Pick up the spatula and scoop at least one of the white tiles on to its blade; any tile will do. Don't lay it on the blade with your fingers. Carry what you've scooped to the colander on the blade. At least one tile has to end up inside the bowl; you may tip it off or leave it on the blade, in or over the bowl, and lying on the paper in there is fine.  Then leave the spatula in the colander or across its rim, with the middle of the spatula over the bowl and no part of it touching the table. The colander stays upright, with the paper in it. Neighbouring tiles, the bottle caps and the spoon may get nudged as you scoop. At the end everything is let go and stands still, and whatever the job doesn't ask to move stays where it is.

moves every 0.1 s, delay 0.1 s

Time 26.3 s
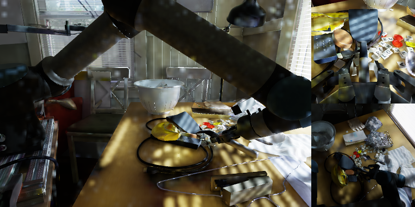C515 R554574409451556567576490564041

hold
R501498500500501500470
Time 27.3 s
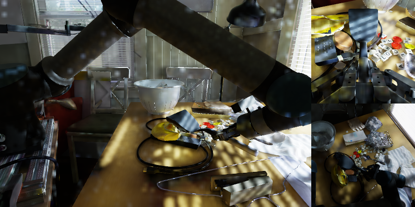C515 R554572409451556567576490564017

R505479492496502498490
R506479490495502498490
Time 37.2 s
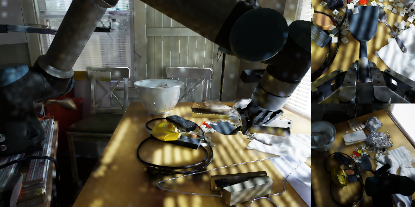C515 R570558385492589545599500517018

R500504498
R499503499
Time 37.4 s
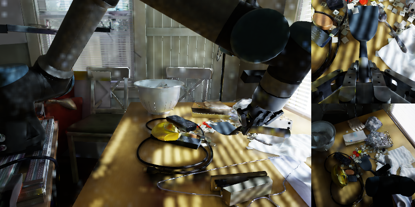C515 R570558385492588546599501517018

R499502500
R500501500
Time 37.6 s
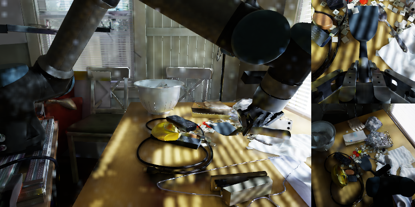C515 R570559385491588546599501517018

hold
hold
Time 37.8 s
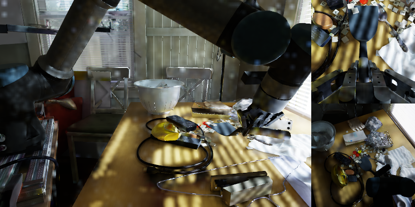C515 R569559385491588546599501517018

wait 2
R497494505
R490479517499501499490
R478458536499503499490
R462433559499504499490
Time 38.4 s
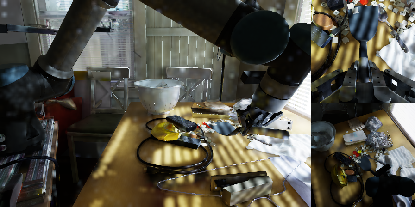C515 R569558386491588546599501517018

R443412579500505499490
R450425568500504500490
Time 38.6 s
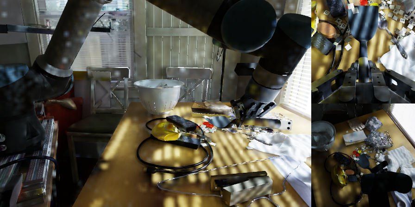C515 R565551392492588546599501515018

R434417578500505500490
R418414586501506500490
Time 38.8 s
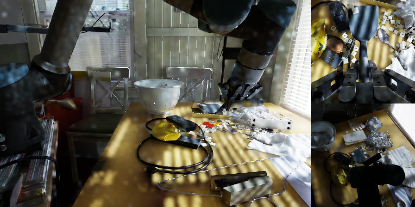C515 R559541401493588546599501513018

R430432570501505500490
R414429576501505500490
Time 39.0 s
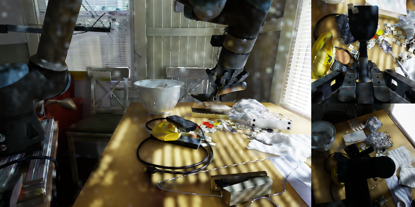C515 R551531410494588546599501511018

R402433577502505500490
R419448561501504500490
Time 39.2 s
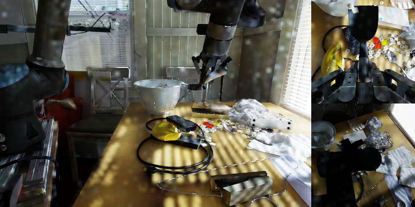C515 R541523419495588547600501508018

R411451561502504500490
R411459556502504501490
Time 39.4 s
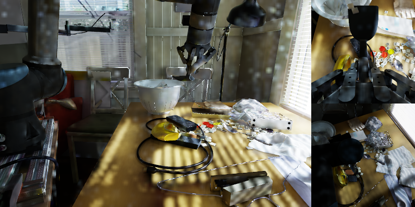C515 R528515429496588548600501506018

R415465550502504501490
R429473540502503501490
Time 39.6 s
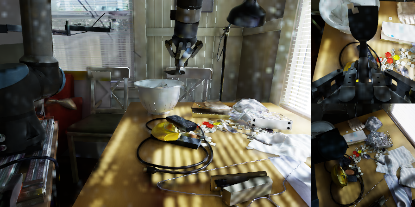C515 R518510436497587548600501504018

R450482527
R469490517
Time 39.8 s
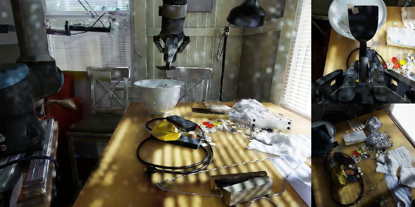C515 R512507439497587549600501503018

R482494509
R490497505
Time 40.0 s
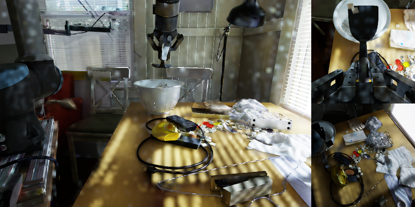C515 R507506442497587549600501503018

R494498503
R496499502
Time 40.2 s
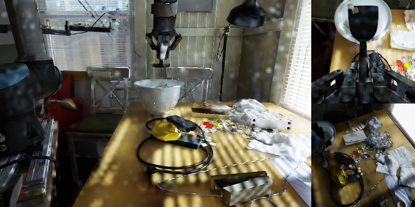C515 R506506442497587549600502503018

R497499502
R498499501
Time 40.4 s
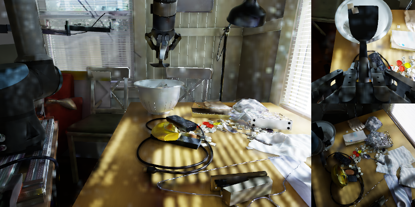C515 R506505442497587549600502503018

hold
hold
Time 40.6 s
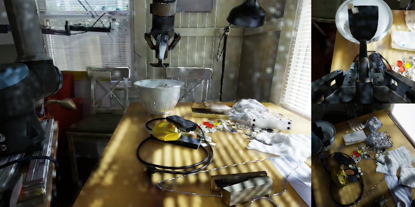C515 R506505443497587550600502503018

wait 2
R500501501499500500490
R499501504498501502490
R497501509496503504490
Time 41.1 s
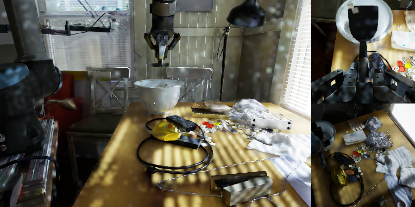C515 R505505443497587549600502503018

R494500514493505507490
R492500520490507510490
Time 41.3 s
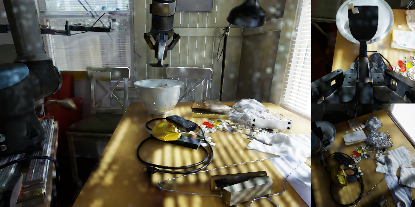C515 R505505444496587548600503502018

R489499526487509512490
R487499531485511513490
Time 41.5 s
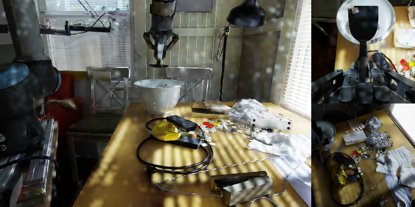C515 R504505446494589545600507499018

R484498535482513513490
R482497538480515513490
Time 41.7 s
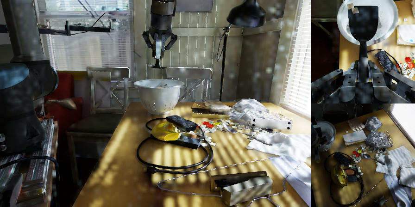C515 R501505450490592539599514493018

R480496541478516512490
R478495543476518510490
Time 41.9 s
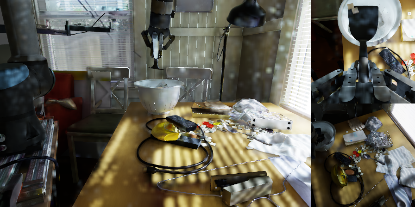C515 R499505455487594532597518485018

R477493544475518507490
R476492544475519505490
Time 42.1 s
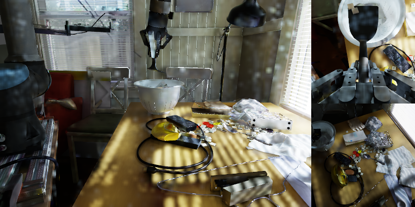C515 R497504459486596525596520478018

R476491543476519502490
R476490542477518499490
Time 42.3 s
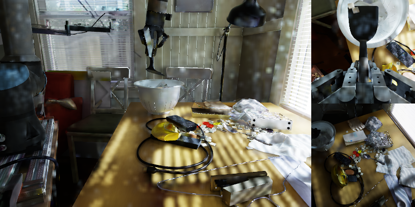C515 R494503464485597516593520469018

R477490540478517497490
R479490538480516496490
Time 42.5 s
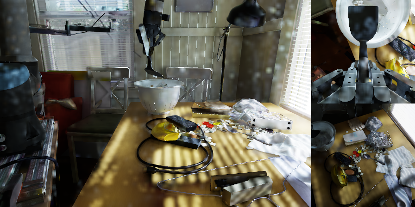C515 R491502469485599508590517460018

R481490534483514495490
R484491529486512494490
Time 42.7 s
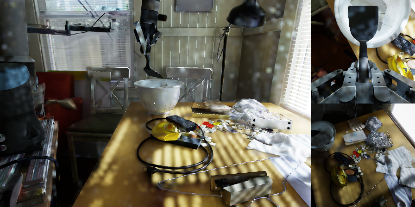C515 R488501474487599500587512453018

R487492524489510495490
R491495518492507496490
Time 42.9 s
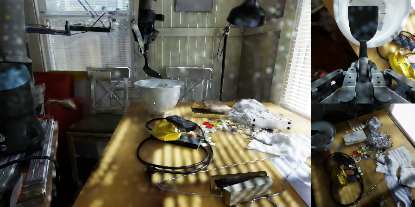C515 R485499478489599495585507448018

R495497512495505497490
R498499507497503498490
